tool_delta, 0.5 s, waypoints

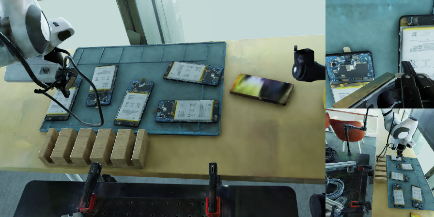R -398 659 663, -2 100 2, -99 -2 15, 0. Camera 714, -14 75 64, 98 19 0

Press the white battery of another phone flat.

R498525507503502502499
